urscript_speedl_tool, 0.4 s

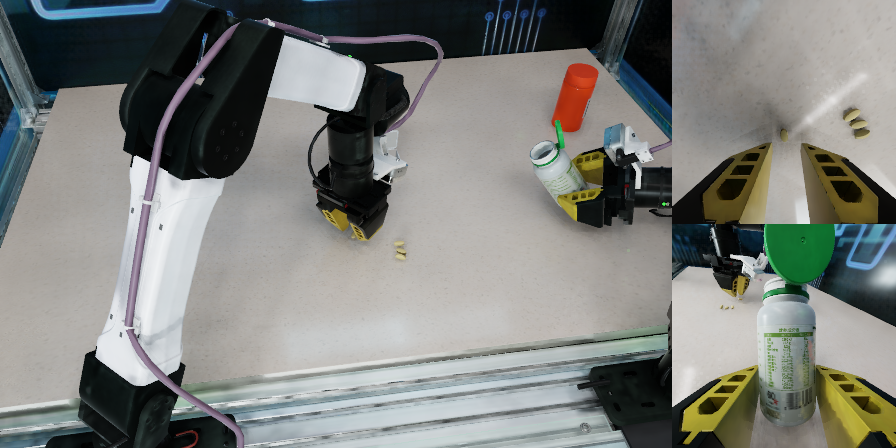R 337 568 655, -90 26 35, 31 -17 93, 49. L 20 598 599, 3 100 3, 79 -1 -62, 29. Camera 620, 0 70 71, 100 1 0

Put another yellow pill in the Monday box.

speedl(in_tool([0.000, 0.000, 0.000, 0.00, 0.00, 0.00]), a=5) # right
rq_move(159) # right
speedl(in_tool([-0.001, -0.001, 0.000, 0.00, 0.00, 0.00]), a=5) # left
rq_move(175) # left
